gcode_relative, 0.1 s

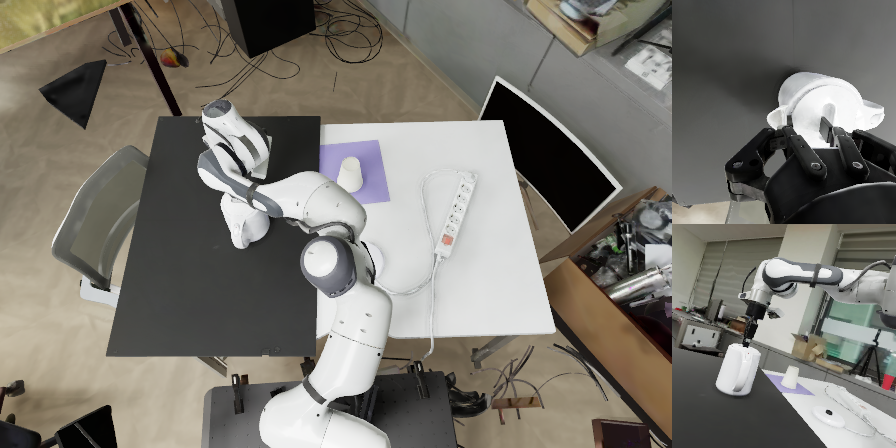R 695 218 182, -5 2 -100, -99 13 6, 43. Camera -34 -22 1359, 45 -3 -89, -6 -100 0

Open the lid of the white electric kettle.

G91 G1 X-1.0 Y0.2 Z4.7 A-0.5 B-2.7 C0.1 S32.1
